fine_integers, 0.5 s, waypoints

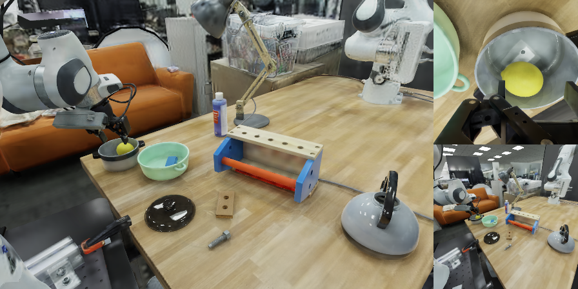R 268 458 81, 22 26 -94, -75 66 0, 69. Camera 175 -340 446, 44 76 -48, 85 -52 -5
26833,45754,8150,-11559,25714,2058,6862

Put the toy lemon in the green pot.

29016,47177,2722,-11421,25757,1986,6813
